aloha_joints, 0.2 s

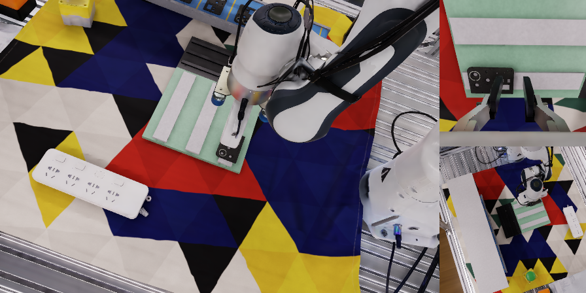R joints 0 8 -4 -159 -1 167 40, 376 -30 46, 0 -1 -100, 1 -100 1, 26. Camera 399 423 743, -1 -49 -87, -94 -30 18
[0.004, 0.142, -0.075, -2.781, -0.013, 2.917, 0.701, 0.33]

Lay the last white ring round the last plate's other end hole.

[-0.185, 0.122, -0.123, -2.802, 0.042, 2.923, 0.418, 0.33]
